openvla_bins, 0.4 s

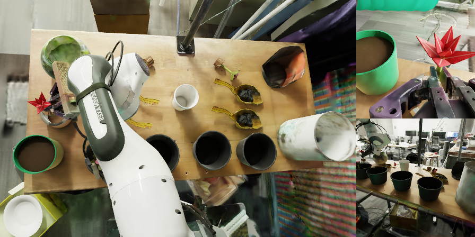R -401 -36 672, -90 31 30, -29 -95 10, 8. Camera 842, 21 -16 -97

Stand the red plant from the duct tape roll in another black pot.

173 138 120 130 125 113 0
